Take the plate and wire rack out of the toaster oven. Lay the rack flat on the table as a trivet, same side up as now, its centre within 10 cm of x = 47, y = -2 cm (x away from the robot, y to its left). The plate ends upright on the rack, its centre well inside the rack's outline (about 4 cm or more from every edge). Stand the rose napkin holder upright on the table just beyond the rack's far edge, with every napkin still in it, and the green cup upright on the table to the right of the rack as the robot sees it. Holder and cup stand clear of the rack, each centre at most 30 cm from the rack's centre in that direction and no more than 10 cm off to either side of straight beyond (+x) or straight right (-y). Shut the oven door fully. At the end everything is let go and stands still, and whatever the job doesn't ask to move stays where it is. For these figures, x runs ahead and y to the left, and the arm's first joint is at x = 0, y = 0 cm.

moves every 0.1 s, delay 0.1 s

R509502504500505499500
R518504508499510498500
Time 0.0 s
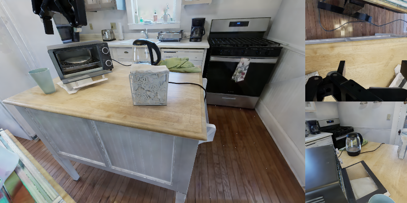C533 R433511351476597495408479533088e368425271

R536508517498520496500
R552510523497528495500
R567513530497536494500
R577515536496541493500
R582516539496544493500
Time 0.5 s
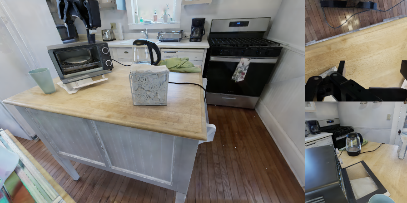C533 R449515358483599501423487562088e373423280

R583517541496545494500
R584517542496545494500
R584518542496545494500
R578516540496542494500
R571515537496538494500
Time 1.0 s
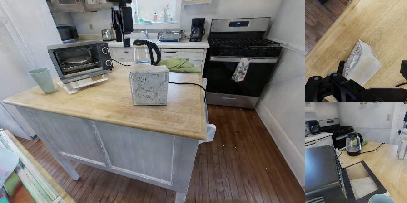C533 R478521370495600502466496594088e387421300

R556511530497530496500
R543508524498523497500
R527504516500514498500
R516500510501508499500
R508498506501505500500
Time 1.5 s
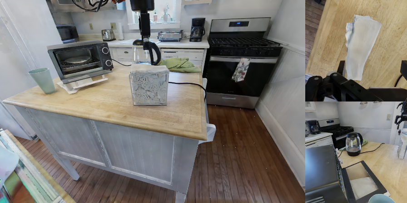C533 R493525377500600499491501600088e398424312

R505497504501503500500
R503498503501503501500
R502499503
R502499503
R501500502
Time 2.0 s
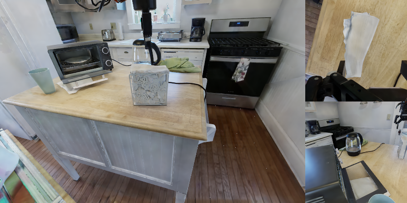C533 R494524378500600500494500600088e399425313

hold
hold
R498500500
R498499499
R499499499
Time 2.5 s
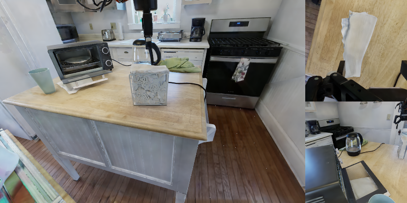C533 R494524379499600500495500600088e399425314

hold
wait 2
R498507493500502500500
R498515486500505500500
R497521481500507500500
R497524479501507499500
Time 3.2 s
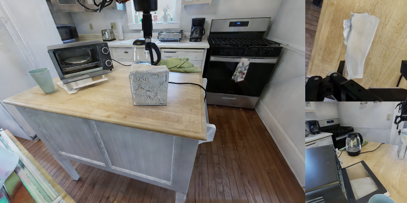C533 R494527376498600499498501600088e399425313

R498525486501505498500
R498526491502503498500
R498532496502501498500
R499539498
R501545499
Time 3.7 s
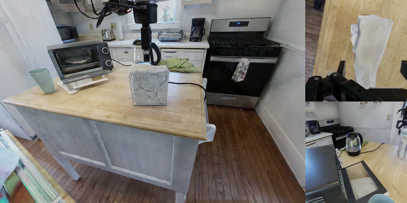C533 R493536373497600500503500600088e401426314

R502547499
R502540499
R502532499
R502519499501498498500
R501509499501498497500
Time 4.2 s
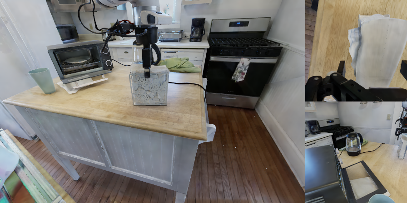C533 R493550372497600499505501600088e404428318

R501504500502498497460
R500502500502498497460
R500502499502498498460
R499502499502498498460
R498501499501498499460
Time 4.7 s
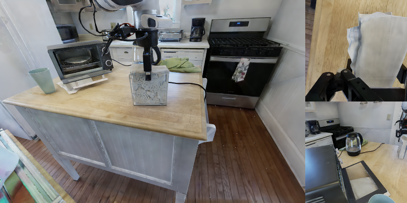C533 R494551373498600500505501600057e405428319

R498500499501498499460
R498499499501498499460
R498499499501499500460
R498488500500499500460
R498478501500500500461
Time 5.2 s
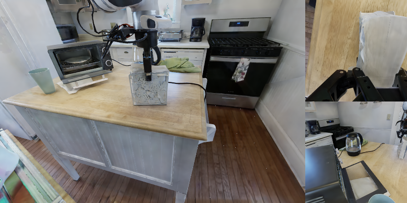C533 R493551372499600500503500600038e404428318

R499469502500500500462
R500461500500500500462
R500465499
R502472498
R503481498
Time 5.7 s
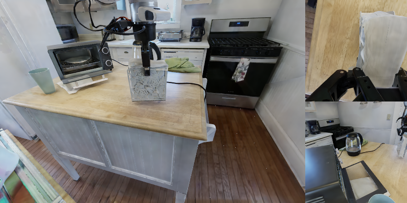C533 R492544373500600503502497600038e402426315

R504487498
R504489498
R504489498
R505489498
R505491498
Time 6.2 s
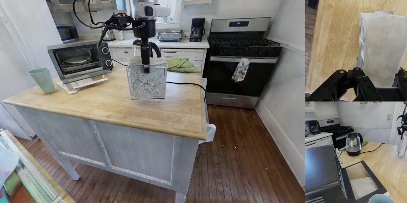C533 R492543373499600502502498600038e401426315

R503495499
R501498499
hold
hold
hold
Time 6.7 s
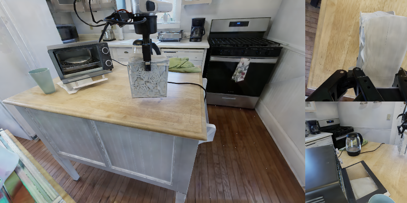C533 R493541372499600501502499600038e401426314

hold
hold
hold
hold
R496501511500502500490
R493501521500505500490
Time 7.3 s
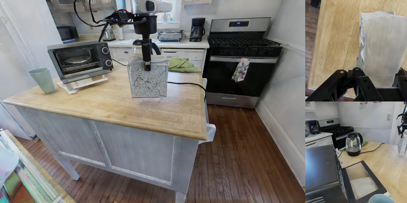C533 R493541373500600500503500600038e401426315

R487501544500510500490
R483501562500513500490
R480502580500517500490
R479504590500519501490
R479506595500521501490
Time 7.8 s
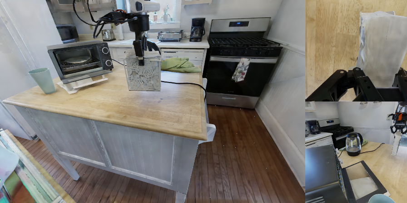C533 R486540390501600501517499598038e400427320

R480507596500521502490
R481508597500522502490
R481508598501522503490
R485516588501520503490
R488524577501517503490
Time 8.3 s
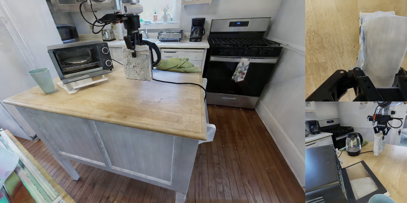C533 R476539426502600500544499590038e403435336

R495530552501511503490
R500533531501507503490
R503529516501504504490
R504522510502503504490
R504514509503502503490
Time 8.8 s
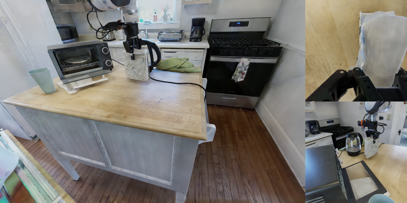C533 R474548437502600497552501585038e405443346

R504509508503501503490
R504506508504501503490
R504506508504501503490
R503507507503501503490
R503507507503501503490
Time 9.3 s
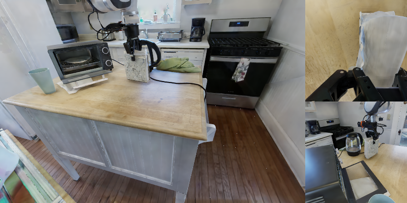C533 R474549438501600498553501585038e406444347

R503507506503500502490
R503506505
R501504504
R499501503
R498499502
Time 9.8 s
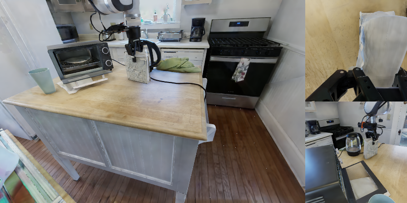C533 R475551439500600500554500584038e407445348

R498498501
hold
hold
R500499498
R500499498
hold
hold
R499499499
R499499499
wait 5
R499499499500500500540
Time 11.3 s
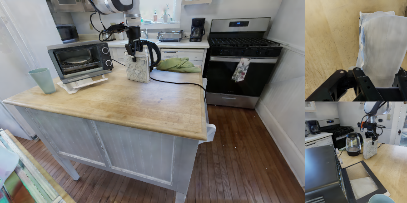C533 R475551439500600501553499585038e407445348

R499498498500500500540
R499499498499500500540
R499501498499500500540
R498496497498500501533
R498488496498500501524
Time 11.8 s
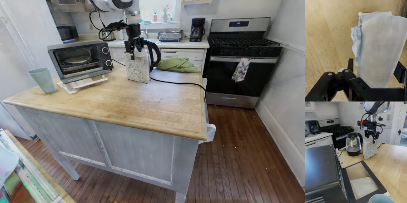C533 R475548440500600502553498585072e406444346

R498466496498500500516
R498445497499500500507
R478447489499490500495
R458457481500480499500
R435480471500471499491
